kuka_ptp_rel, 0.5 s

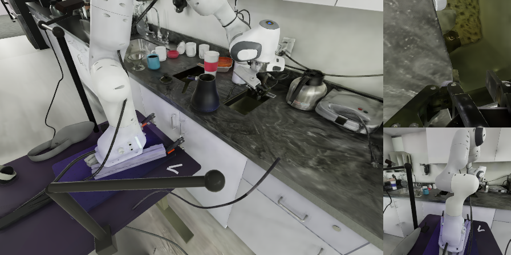R joints -14 19 -11 -119 25 147 -30, 580 -252 64, 24 6 -97, 25 96 12, 38. Camera -181 -624 549, 50 56 -67, 74 -67 0

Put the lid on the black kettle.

PTP_REL {A1 3.96, A2 -7.70, A3 1.11, A4 -3.56, A5 -5.91, A6 -3.37, A7 8.34}
GRIP(38.8)
